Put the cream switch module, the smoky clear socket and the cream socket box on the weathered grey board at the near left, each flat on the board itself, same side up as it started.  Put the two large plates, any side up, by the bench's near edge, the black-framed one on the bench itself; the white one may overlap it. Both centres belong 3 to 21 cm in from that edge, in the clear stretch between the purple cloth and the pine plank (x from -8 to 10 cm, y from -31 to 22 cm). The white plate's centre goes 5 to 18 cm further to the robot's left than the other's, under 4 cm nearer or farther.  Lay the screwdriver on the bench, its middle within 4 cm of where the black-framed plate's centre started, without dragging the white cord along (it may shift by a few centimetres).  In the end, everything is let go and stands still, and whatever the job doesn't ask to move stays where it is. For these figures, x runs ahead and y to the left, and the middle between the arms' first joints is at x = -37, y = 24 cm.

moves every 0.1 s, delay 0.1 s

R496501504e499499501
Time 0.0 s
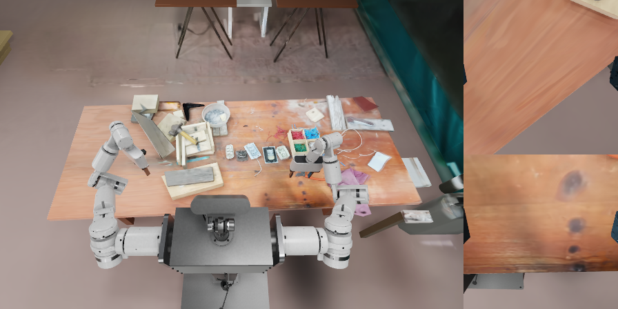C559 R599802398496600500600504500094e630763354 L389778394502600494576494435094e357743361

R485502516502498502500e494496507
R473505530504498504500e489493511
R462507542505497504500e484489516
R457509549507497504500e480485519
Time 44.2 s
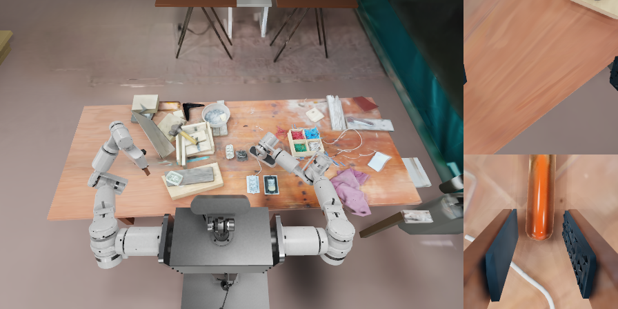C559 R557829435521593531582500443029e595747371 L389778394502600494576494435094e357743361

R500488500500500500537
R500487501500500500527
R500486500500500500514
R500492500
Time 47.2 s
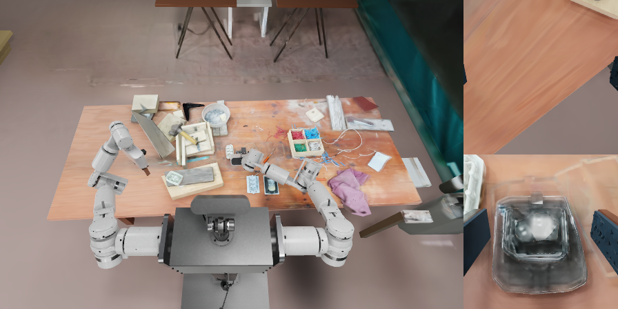C559 R521824447495572569600500508066e588757366 L389778394502600494576494435094e357743361

R500510504
R499508503
R499505502
R499503502
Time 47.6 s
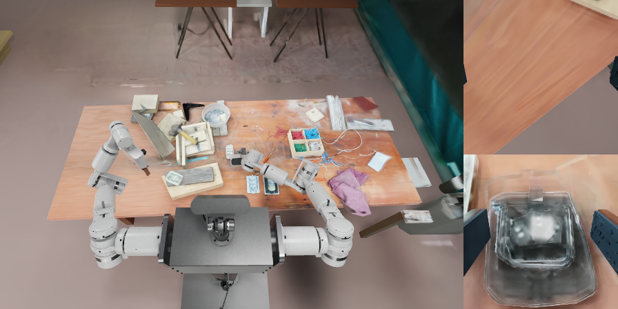C559 R521827449495572569600500507066e586758365 L389778394502600494576494435094e357743361

R500502501500501500460
R500501500500501500460
R499500500500500500460
R500500500500500501460
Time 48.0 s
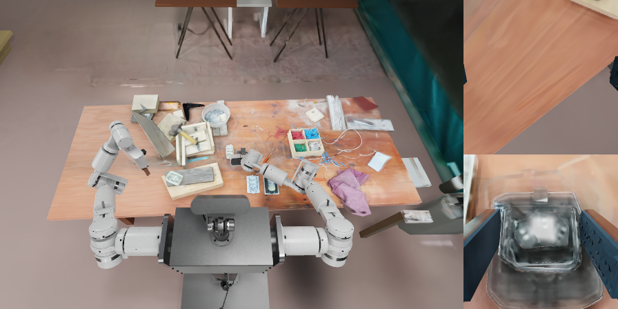C559 R521828449495572569600500507050e586758365 L389778394502600494576494435094e357743361

R500500500500500500460
R499500499500500500460
R500497500
R501494500
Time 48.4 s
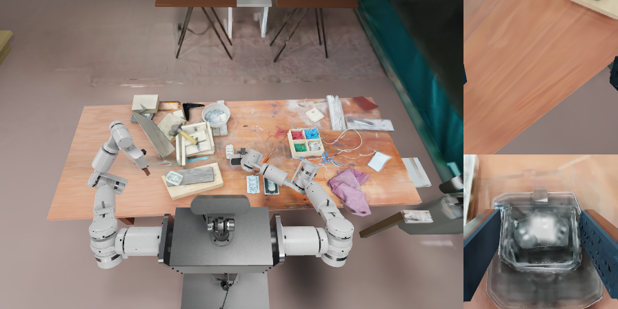C559 R520828449495572569600500507050e586758365 L389778394502600494576494435094e357743361

R500490500
R500488500
R500487499
R500487499
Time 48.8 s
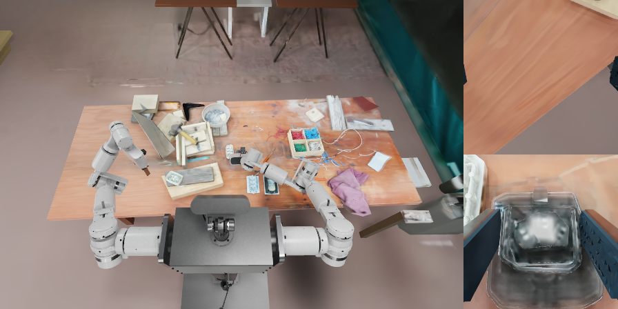C559 R520824449495572569600501507050e586757366 L389778394502600494576494435094e357743361

R500487499
R500487499
R501487498
R501487498
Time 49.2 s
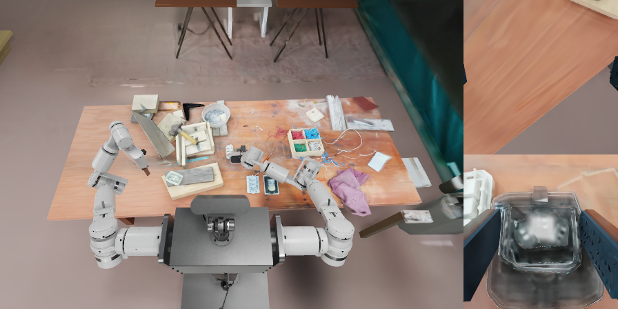C559 R520819448495572569600501507050e587755367 L389778394502600494576494435094e357743361

R500487498
R500487497
R500492498
hold
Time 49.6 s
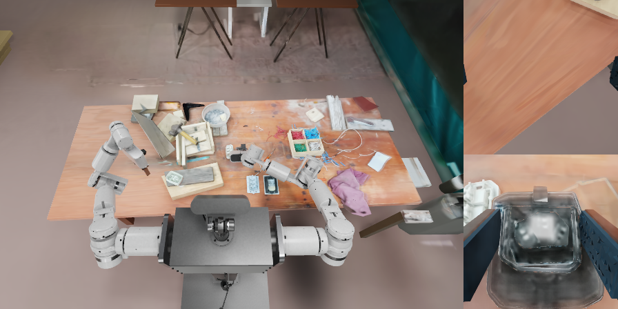C559 R520813447495572569600501507050e588753368 L389778394502600494576494435094e357743361

hold
hold
R496500499500498500490e499500500
R485500495498494499490e495498500
R469500489497489499490e489497501
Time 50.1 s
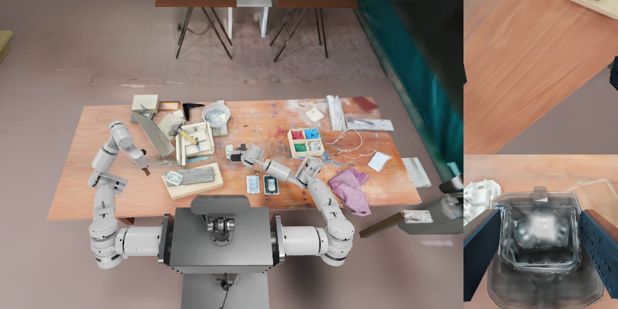C559 R519813447494573568600500509050e588752369 L389778394502600494576494435094e357743361

R453498483497484499490e484496500
R442495478496480499490e479494500
R436492473496478500490e477493500
R431489468498476501490e476492499
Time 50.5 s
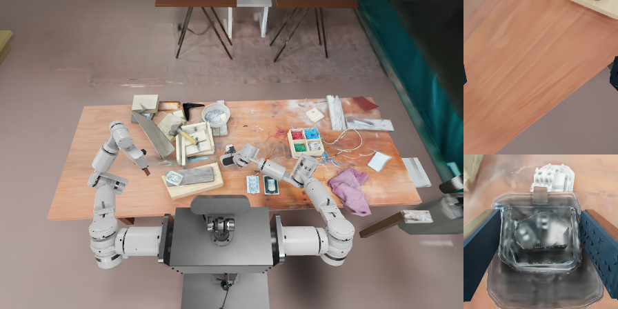C559 R499812438479576561594499535050e581750369 L389778394502600494576494435094e357743361

R428485464499474501490e474491498
R431482463500474501490e474491497
R433479461500475503490e475491496
R439478462501478504490e477491496
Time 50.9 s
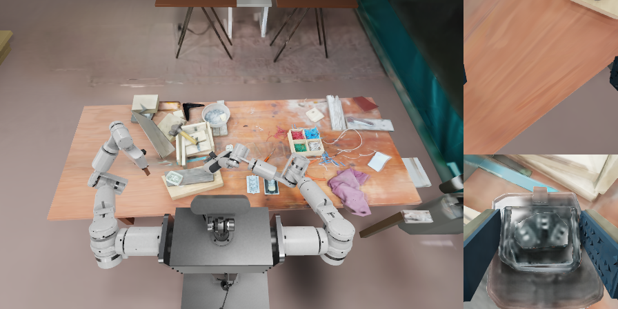C559 R469806423456577547573500568050e571747368 L389778394502600494576494435094e357743361

R447478465502481504490e479492495
R457480470503484503490e482493495
R469485478502489502490e487495496
R483491488501494501490e492497498
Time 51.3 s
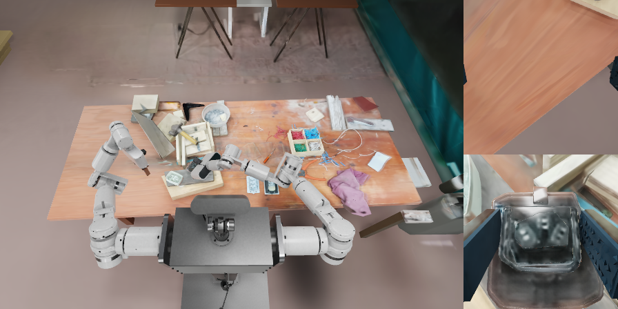C559 R449797409442573536553501585050e563744366 L389778394502600494576494435094e357743361

R494497495e498499500
hold
hold
hold
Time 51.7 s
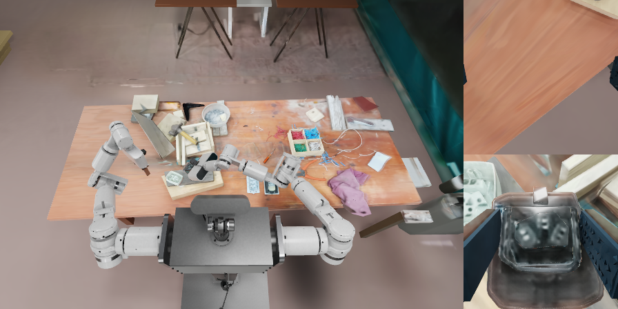C559 R446795407440572534550501587050e561743365 L389778394502600494576494435094e357743361

hold
R499505500
R500510500
R500512500
R500513500
R500513500
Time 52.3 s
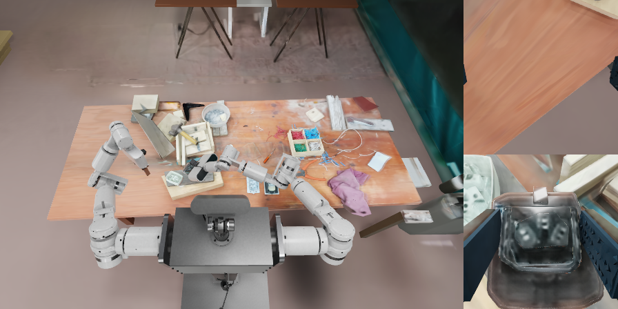C559 R446799407440572534550501587050e561744365 L389778394502600494576494435094e357743361

R500512500
R500512500
R500512500
R500513499
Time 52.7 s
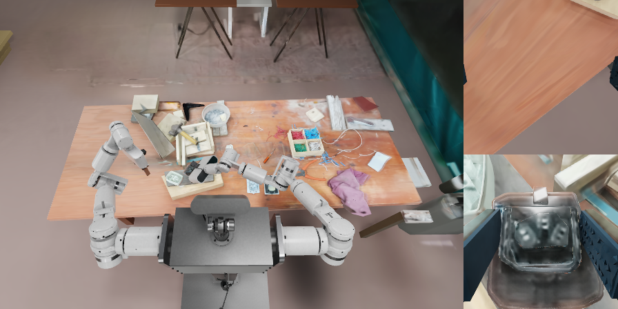C559 R446804407440572534550501587050e561747363 L389778394502600494576494435094e357743361

R500512499
R500510500
R500509500
R500506500
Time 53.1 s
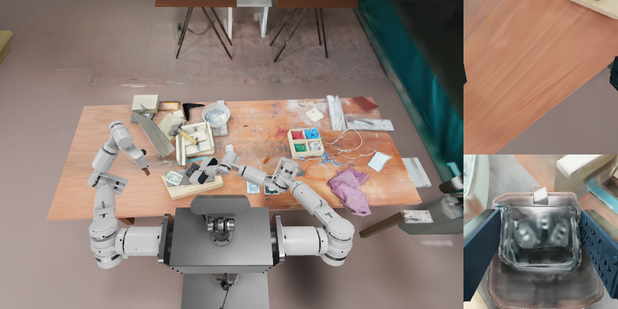C559 R446809407440572534550501587050e561749362 L389778394502600494576494435094e357743361

R500504500
R500502500500500500514
R500501500500500500510
R500500500500500500507
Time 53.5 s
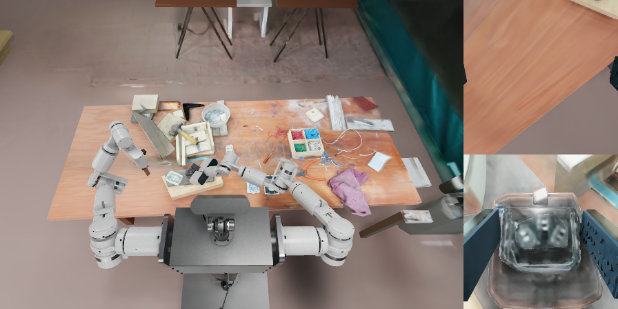C559 R446810407440572534550501587056e560750362 L389778394502600494576494435094e357743361

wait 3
R500498500
R500494500
R501491500
R501490499e503501501
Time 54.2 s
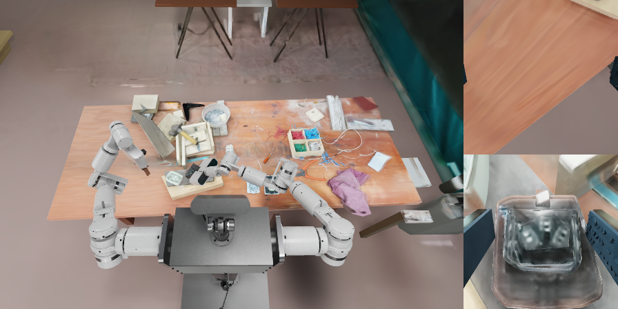C559 R445809407440572534549501587060e560750362 L389778394502600494576494435094e357743361

R502490499e503501501
R502490499
R503490499500500500504
R503490499
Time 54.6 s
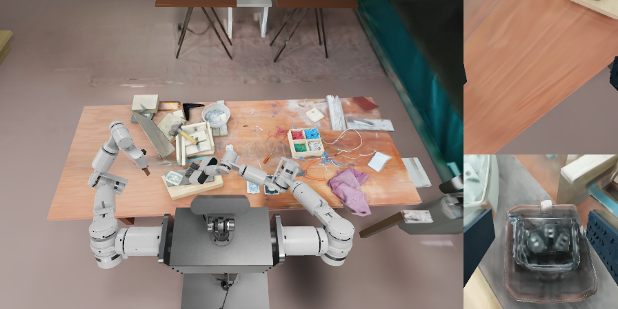C559 R446805406439572534549501587061e561749363 L389778394502600494576494435094e357743361

R504491499
R504490498
R503494499
hold
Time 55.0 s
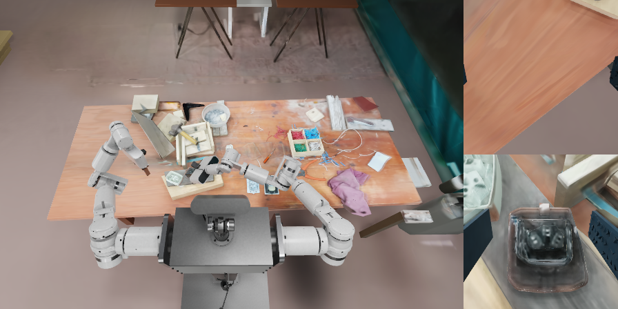C559 R447801405439572534549500587063e563748364 L389778394502600494576494435094e357743361

hold
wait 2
R503501504500502500500e501501500
R510502516499507500500e501503499
R520503530499514499500e500506497
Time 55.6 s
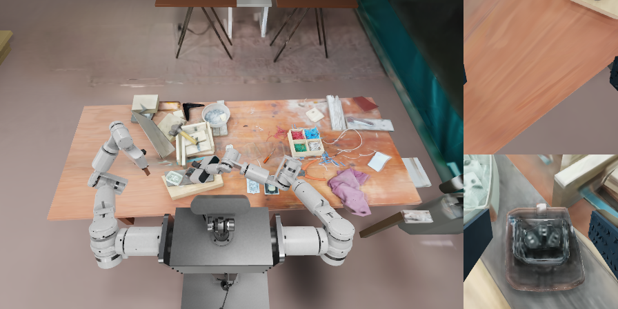C559 R448800407440572535551501586063e563748364 L389778394502600494576494435094e357743361

R531505541499520499500e500508496
R543507550498524499500e501510496
R554510554498528499500e501511495
R563512552498531498500e501511495
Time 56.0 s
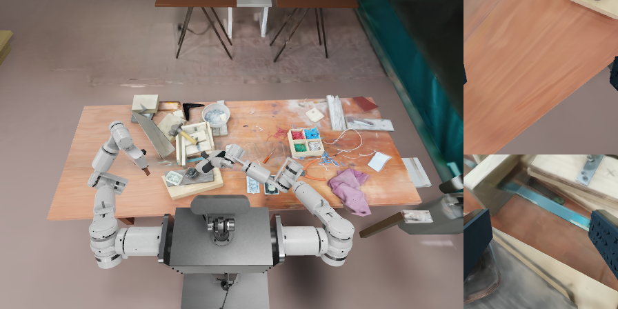C559 R463802426455574550576502565063e564751363 L389778394502600494576494435094e357743361

R568513546498531498500e500510495
R567512538498529499500e501510495
R562512529499525498500e501508496
R549509519499519498500e500506497
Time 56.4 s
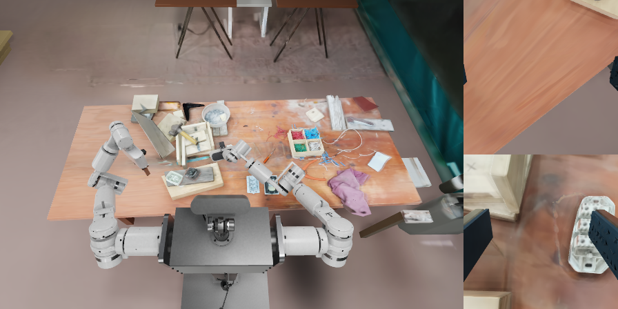C559 R491808445482576562597502526063e564755361 L389778394502600494576494435094e357743361

R530505510499512499500e500504498
R510502503500504500500e500501499
hold
hold
